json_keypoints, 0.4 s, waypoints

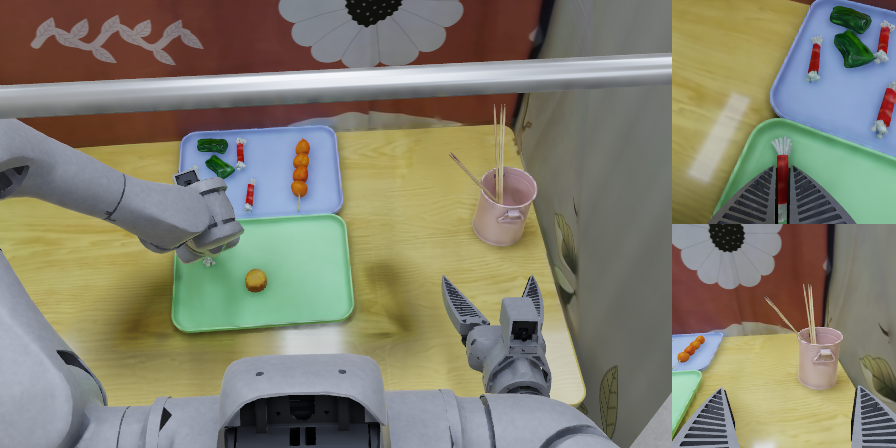R 356 -265 158, 93 -2 -37, -3 -100 -1, 119. L 531 191 24, 44 18 -88, 39 -92 0, 9. Camera -236 -16 1149, 58 -2 -81, -4 -100 0
{"right": {"points": [244.6, -262.8, 202.4, 358.1, -195.8, 159.1, 354.2, -334.8, 157.2]}, "left": {"points": [478.4, 169.7, 130.3, 536.4, 177.8, 24.5, 525.0, 205.0, 24.4]}}

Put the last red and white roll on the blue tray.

{"left": {"points": [477.1, 170.1, 137.0, 534.7, 180.0, 31.5, 525.7, 202.1, 31.4]}}
